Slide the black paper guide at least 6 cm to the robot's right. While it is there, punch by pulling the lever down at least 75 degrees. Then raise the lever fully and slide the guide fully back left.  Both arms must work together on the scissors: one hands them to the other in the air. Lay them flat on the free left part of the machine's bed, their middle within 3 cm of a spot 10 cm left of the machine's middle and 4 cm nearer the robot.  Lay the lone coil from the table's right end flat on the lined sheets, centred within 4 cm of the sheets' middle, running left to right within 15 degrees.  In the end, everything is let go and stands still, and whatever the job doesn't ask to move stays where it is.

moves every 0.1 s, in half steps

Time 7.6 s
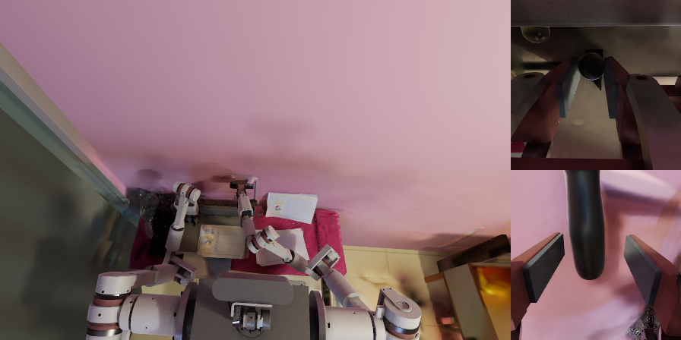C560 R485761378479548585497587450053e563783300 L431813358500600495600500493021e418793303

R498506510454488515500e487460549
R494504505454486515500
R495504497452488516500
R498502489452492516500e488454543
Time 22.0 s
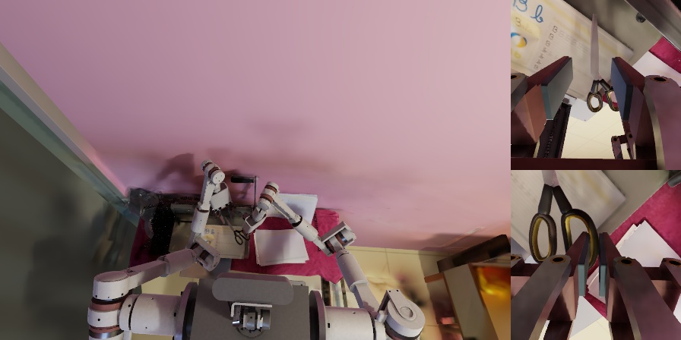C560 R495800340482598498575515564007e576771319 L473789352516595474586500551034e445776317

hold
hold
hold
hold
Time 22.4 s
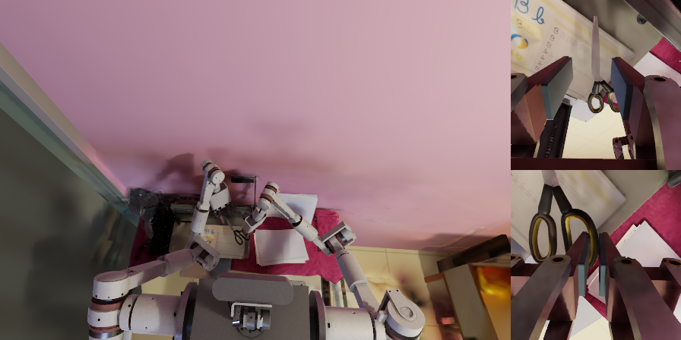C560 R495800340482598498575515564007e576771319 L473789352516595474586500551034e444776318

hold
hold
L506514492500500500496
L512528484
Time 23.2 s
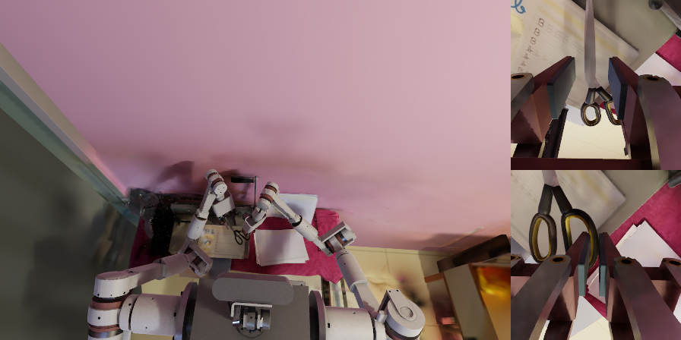C560 R495800340482598498575515564007e576771319 L477798348516596475585499552029e436782314

L503528492
L502520493499498501500e463510504
L499510496499498501470e467504511
L496504501501500501470
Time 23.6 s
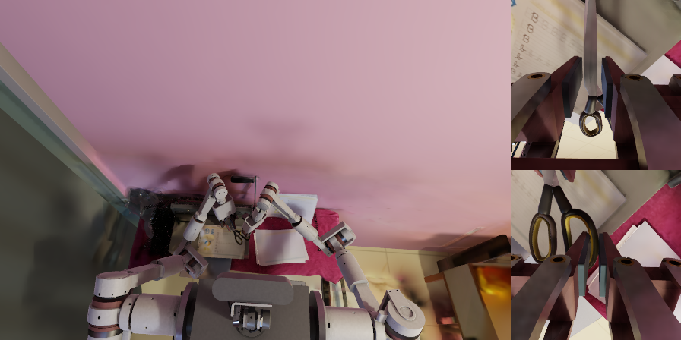C560 R495799340482598498575515565007e576771319 L477802346516595475585500553015e431784313

L500500500500500500483
L499500499500500500487
L500500500500500500487
L500500500500500500487
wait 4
R500500500500500500514
R500500500500500500510
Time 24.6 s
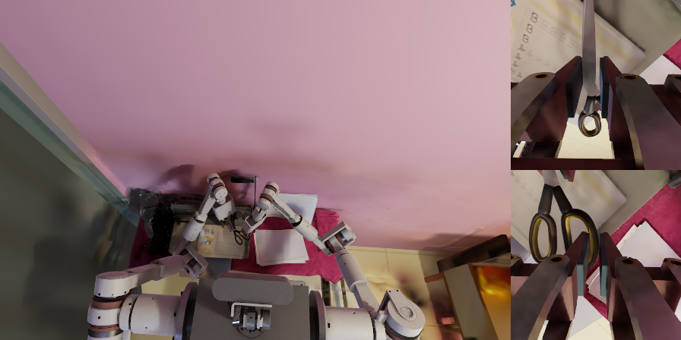C560 R495799339482598498575515565013e576771319 L477802346516596475585500553013e431784313

R500500500500500500508
hold
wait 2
R501486499
R503474500
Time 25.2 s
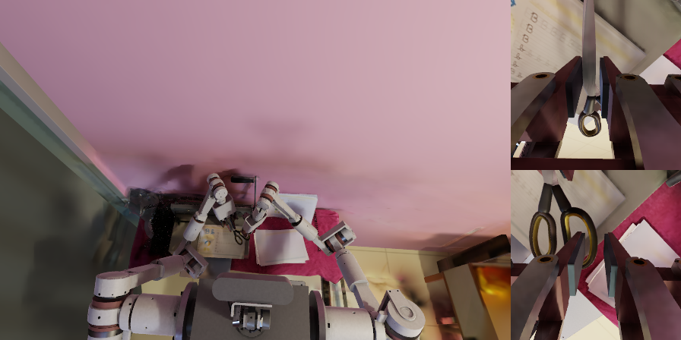C560 R495798340482598498575515564017e576770320 L477802346516596475585500553013e431784313

R513462499 Le474498516
R524454497 Le466496519
R547456495501506499500 L479502503501506501490
R568458492501510499500e517508495 L466502501501512501490
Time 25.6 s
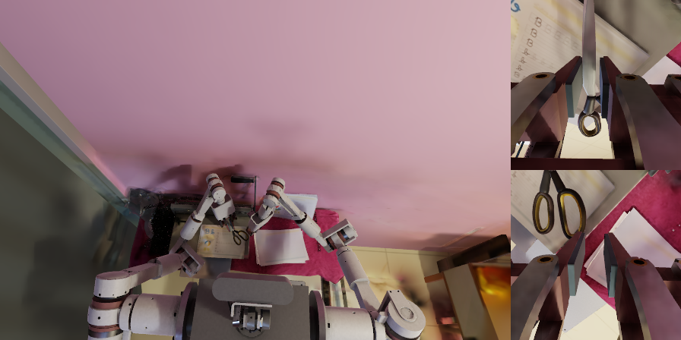C560 R503788338483598498577514562017e578769322 L475802346515596475586500550013e426784316

R591476499503518497500e533522486 L449502503503516500490
R605492506503526497500 L435500505503520500490e422496524
R613508512503528495509 L417502507504526502490e411494524
R614518516503528495509 L403502509505530503490
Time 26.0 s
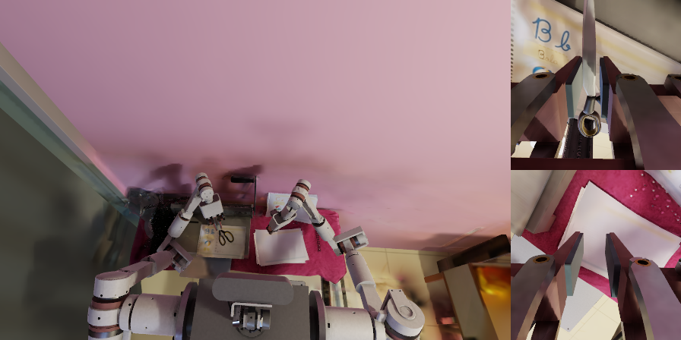C560 R525787339486599504587511548022e589773319 L459803347510597476594499533013e413784318

R614522519503528495510e571532468 L403502506504528502490
R614524519503530495505e570530464 L403502506504528502490
R611528516503530495508 L404506503504528502490
R613532514505528493506 L404510501504528502490
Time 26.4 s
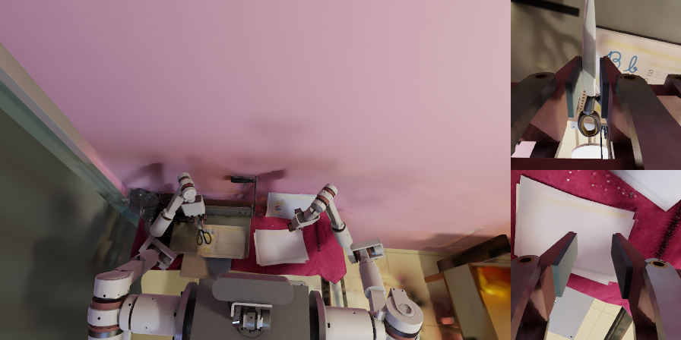C560 R550792343492599509596506528032e605779312 L439803349504598478599499511013e395783318

R607532511503526495508 L414512497504524502490
R604532511503526495505 L424514493503520503490e429496481
R590528510502524496500 L439512493501518501490e446496482
R577526508502520496500 L454510493501514501490
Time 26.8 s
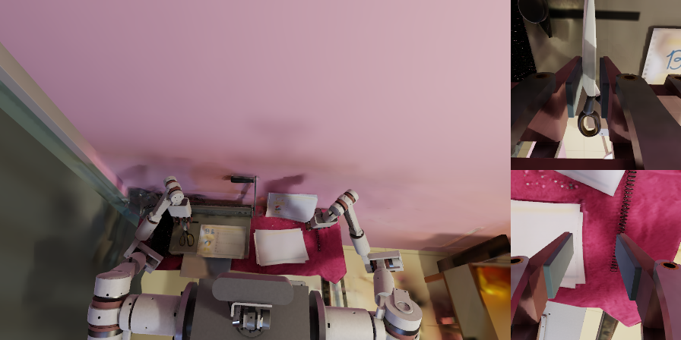C560 R570799346497599512599502510038e621782303 L424806349499598481600500495013e382783315

R566520508502518496500 L476504494501506501490
R558518504500516497500 L496500496
R531510502501508499500
R508502500
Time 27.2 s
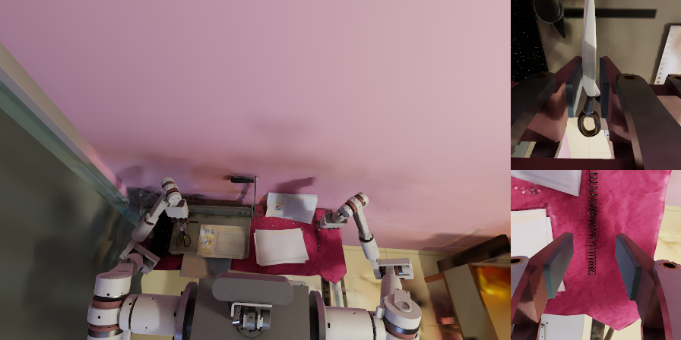C560 R580801347500599513600500501038e628782298 L421807349499598481600500493013e379783314

hold
hold
hold
hold
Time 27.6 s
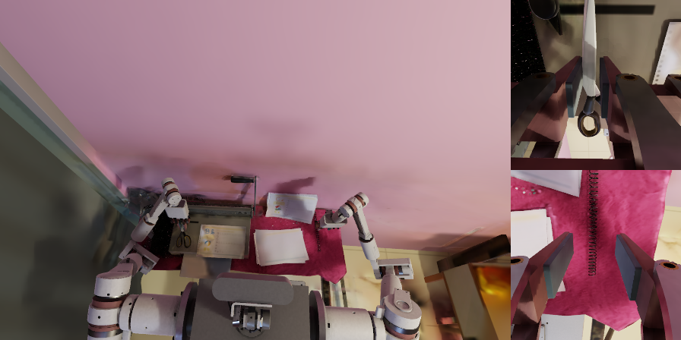C560 R580801347500599514600500501038e628782297 L422807348499598481600500493013e379783314

hold
hold
R499518501 L500514500
R498536504 L500528500
R498548504 L499528499
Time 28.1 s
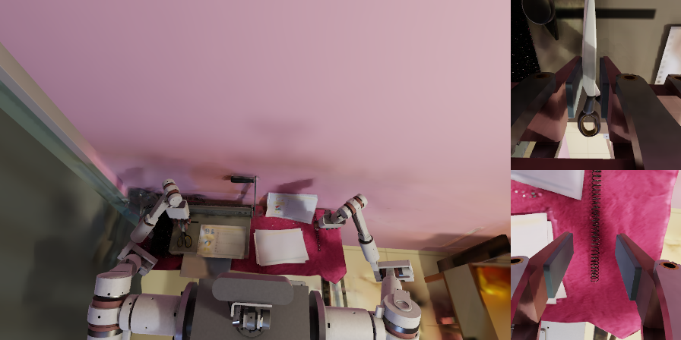C560 R579806348499599515600501501038e629784295 L422810349499598482600499493013e377783313

R497558503499498499500 L499526499
R497562503499498499496 L500518500
R498564504 L500512497
R500558503 L499506499500500500514
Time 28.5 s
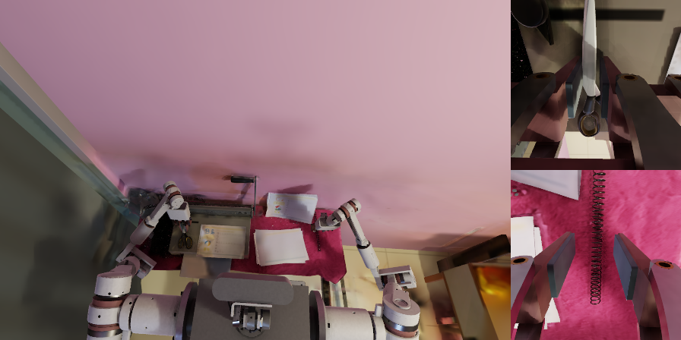C560 R578818350499599515600500501035e630787288 L422813348499598481600500494014e376784311

R500550503 L500502500500500500513
R500538503 L501500501500502500510
R500530500
R500522500 L500486500
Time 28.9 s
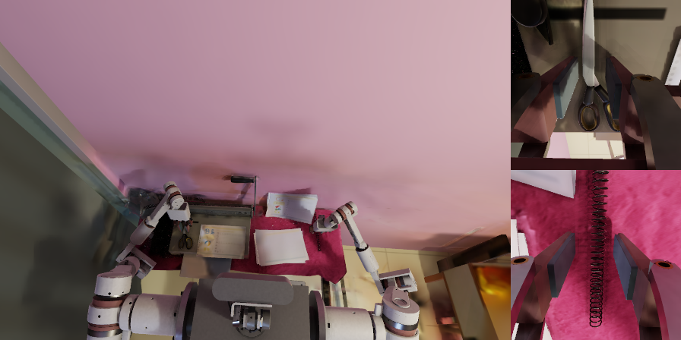C560 R578826351499599515600500501034e631788284 L422813348499598481600500493024e377784311

R500516500 L500470503e522500512
R500508500500498500472 L501454507499500499500e530494524
R500504500499498501472 L502444509
R503502500499500501484 L499434517
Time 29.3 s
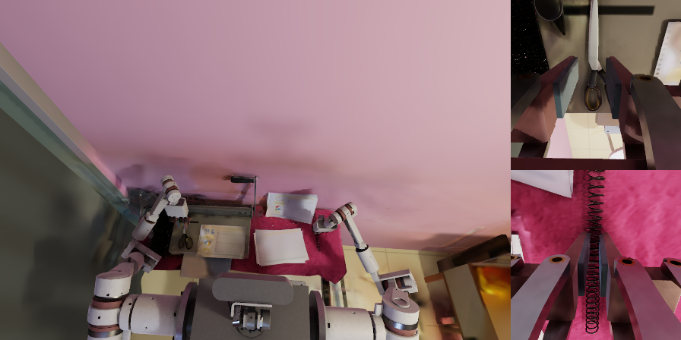C560 R578828351499599514600501502008e631789283 L421803349499598480600500493024e381782316

R501500499 L497428521500500500500
L499436523
L500444521
L499468511
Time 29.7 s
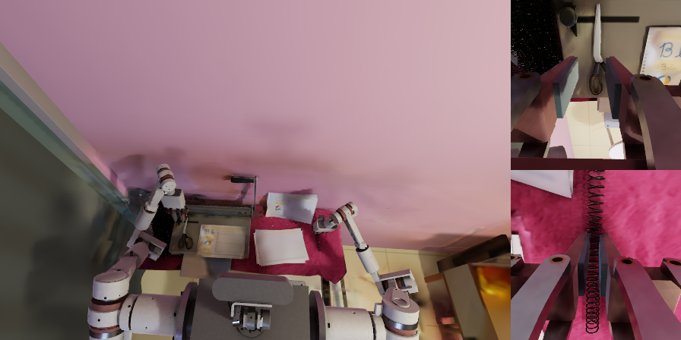C560 R578828351499599514600501502008e631789283 L421791353499598480600500493024e386776324

L501492504
hold
hold
R500482500
R500464500
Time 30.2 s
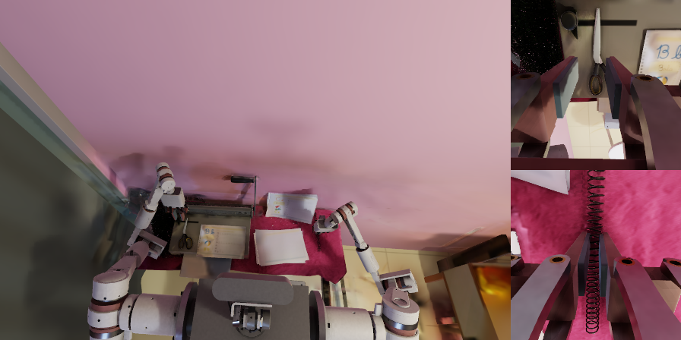C560 R579826350500599513600500502008e630789284 L421790353499598480600500493024e386776325

R494452500501514499500
R487446498501528499500
R468456488501542501500
R454468479501554501500
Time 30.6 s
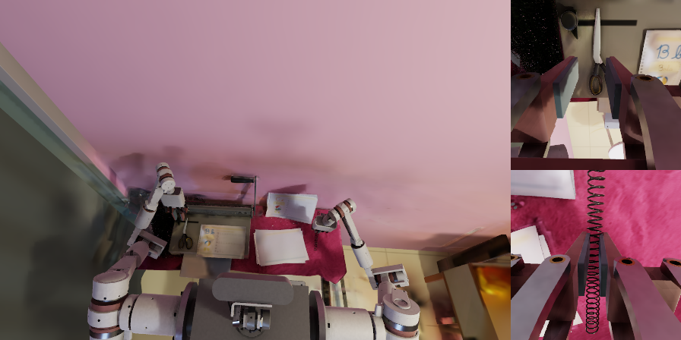C560 R575816348504599513597500475008e622789290 L421790353499598480600500493024e386776325

R446482473501556501500
R442490471501554501500
R442492471500554500500
R442490471500556500500
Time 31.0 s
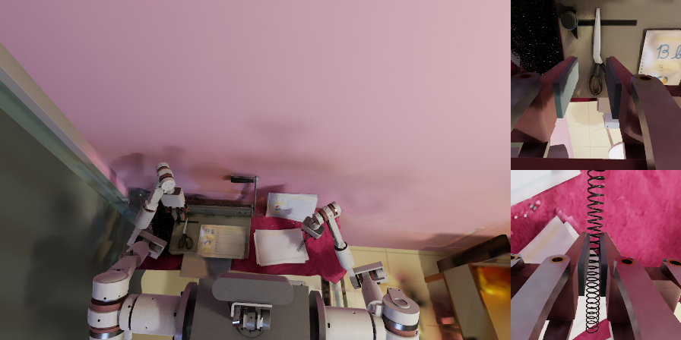C560 R564814342509599511576500435008e604793291 L421790353499598480600500493024e386776325

R442492471500556500500
R442494471501554501500
R442498474501554501500
R442502474499556501500
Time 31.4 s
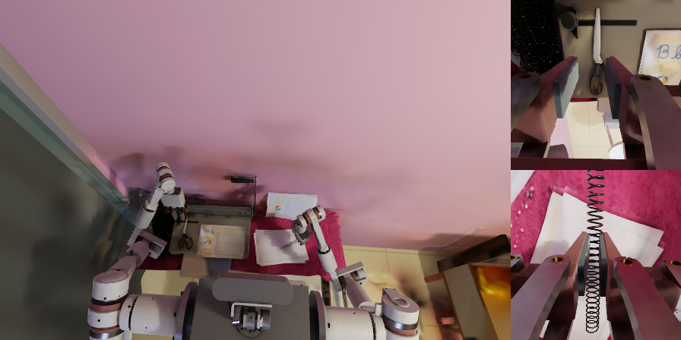C560 R552813336513599507541501409008e587794289 L421790353499598480600500493024e386776325

R440508478499556501500
R439514483500554500500
R441522486499552501500
R445526490499550501500
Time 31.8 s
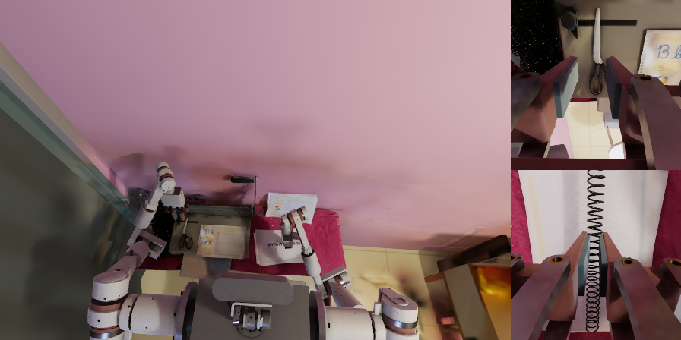C560 R540817333515599501500501400008e571794283 L421790353499598480600500493024e386776325

R452524492500526500500
R459520494
R480510496
R496502498e508500506
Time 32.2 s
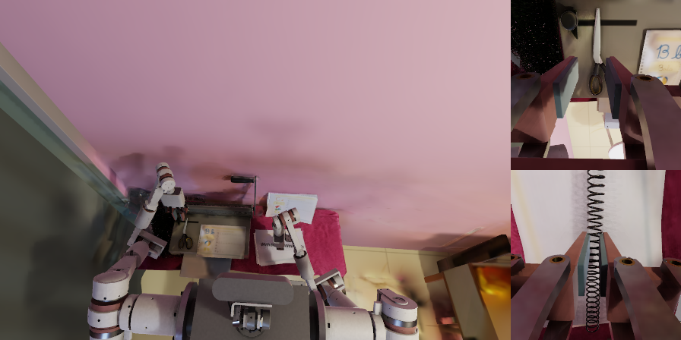C560 R534821332514599500493501400008e566794280 L421790353499598480600500493024e386776325

Re510500508
hold
hold
hold
R496510501
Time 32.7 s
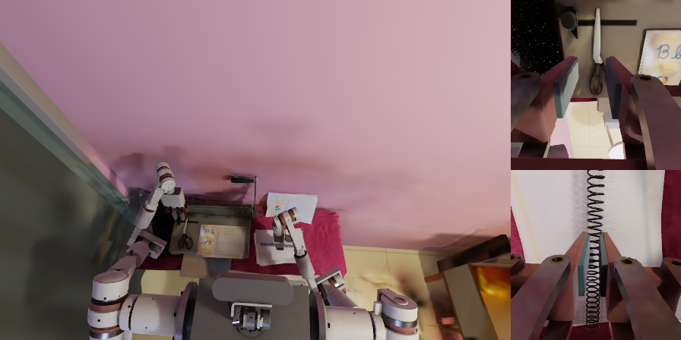C560 R534821332514599500493501400008e566794280 L421790353499598480600500493024e386776325

R491520502
R493522501
R496520498e517504504
R499514499e522504510
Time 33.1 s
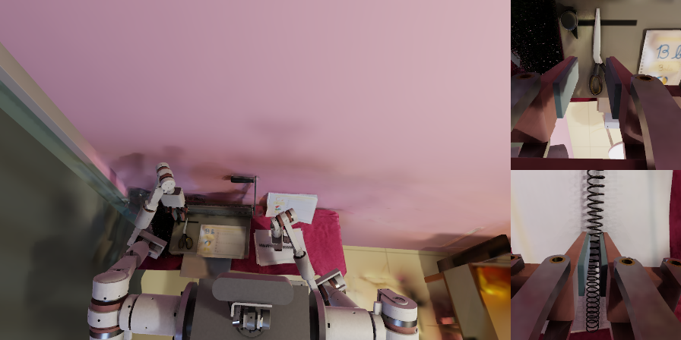C560 R532825332514599499492500400008e568795279 L421790353499598480600500493024e386776325

R501510501
R501506501
hold
hold
hold
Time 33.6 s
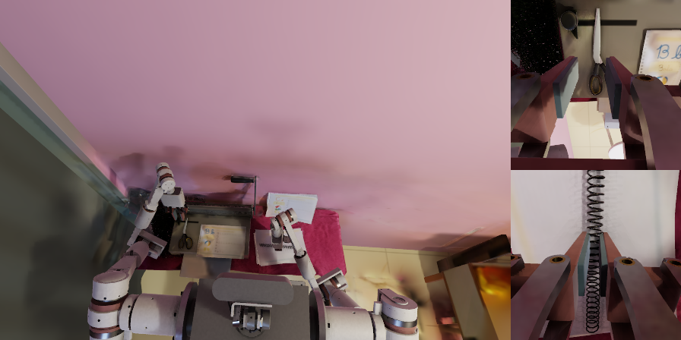C560 R532826332514599500492501400008e569795280 L421790353499598480600500493024e386776325

R500500500500500500520
R500500500500500500520
R500490500500500500515
R500480500
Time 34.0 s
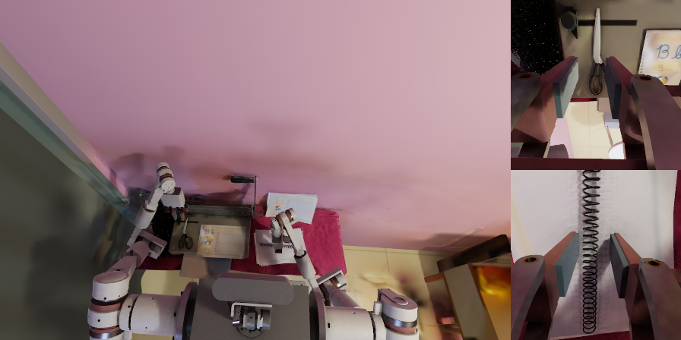C560 R533825332515599499492500400028e569795281 L421790353499598480600500493024e386776325

R499468501e508490530
R500460503e508486539
R501444507
R500432508
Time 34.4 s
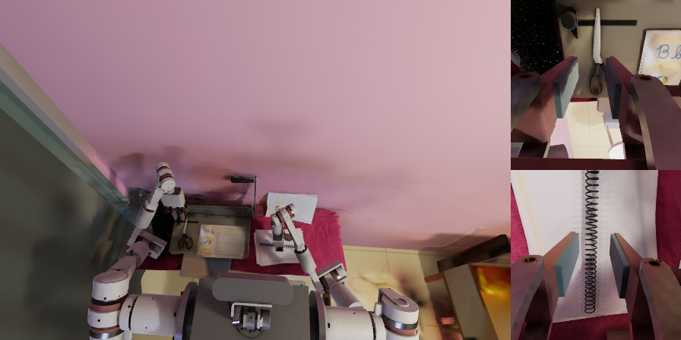C560 R533815332515599499492500400028e569792288 L421790353499598480600500493024e386776325

R498430513
R498432513
R498440513
R498448510e499470547
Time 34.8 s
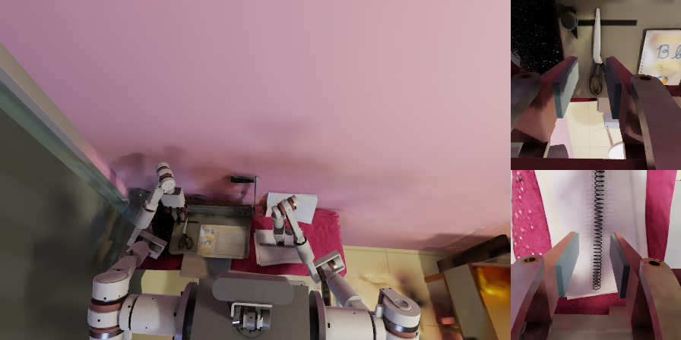C560 R533802334514599499492500400028e565786297 L421790353499598480600500493024e386776325

R500470506e505482530
R501492504
hold
hold
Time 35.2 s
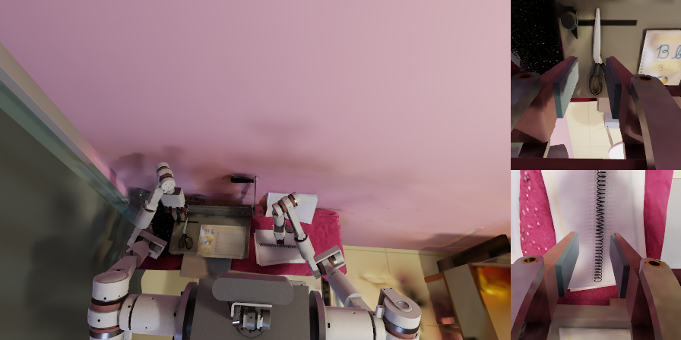C560 R532799335514599499492500400028e566784300 L421790353499598480600500493024e386776325

hold
hold
hold
hold
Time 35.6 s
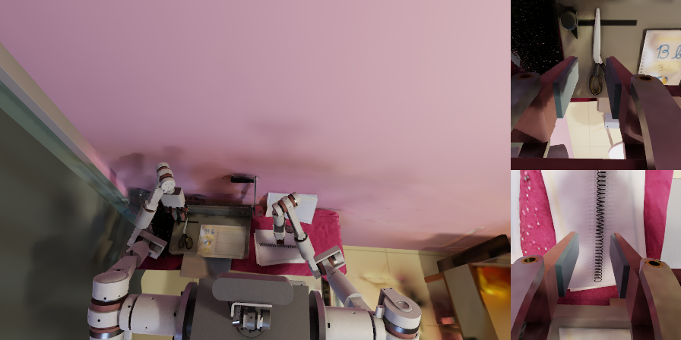C560 R532799335514599499492500400028e566784300 L421790353499598480600500493024e386776325

hold
hold
hold
hold
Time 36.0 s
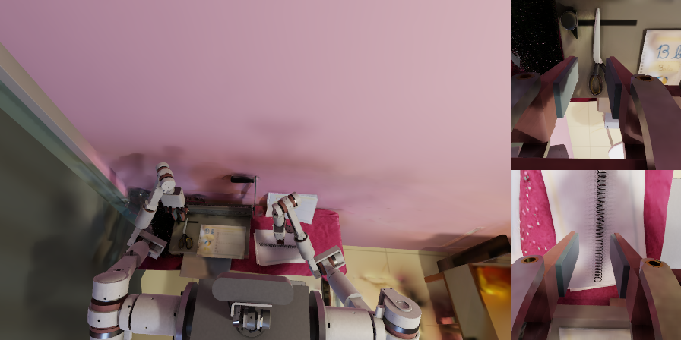C560 R532799335514599499492500400028e566784300 L421790353499598480600500493024e386776325

hold
hold
hold
hold
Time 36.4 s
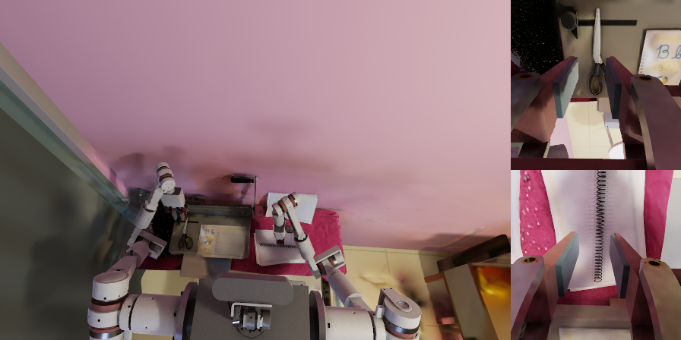C560 R532799335514599499492500400028e566784300 L421790353499598480600500493024e386776325

done
